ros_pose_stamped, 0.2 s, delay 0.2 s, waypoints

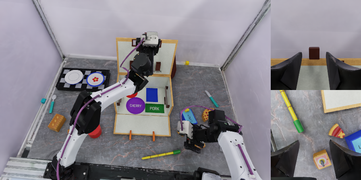R 176 -249 94, 13 59 -80, 99 -14 6, 66. L 555 -22 378, 94 3 33, 4 -100 0, 50. Camera -83 -12 884, 55 3 -83, 8 -100 2
right_pose: {position: {x: 0.1763, y: -0.2490, z: 0.0938}, orientation: {x: -0.708, y: -0.630, z: -0.258, w: 0.189}}
right_gripper: {position: 0.0656}
left_pose: {position: {x: 0.5555, y: -0.0225, z: 0.3779}, orientation: {x: -0.577, y: -0.010, z: -0.817, w: 0.015}}
left_gripper: {position: 0.0500}

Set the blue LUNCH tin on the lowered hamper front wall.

right_pose: {position: {x: 0.2163, y: -0.2637, z: 0.1136}, orientation: {x: -0.777, y: -0.488, z: -0.362, w: 0.162}}
right_gripper: {position: 0.0663}
left_pose: {position: {x: 0.5560, y: -0.0235, z: 0.3775}, orientation: {x: -0.579, y: -0.012, z: -0.815, w: 0.015}}
left_gripper: {position: 0.0497}
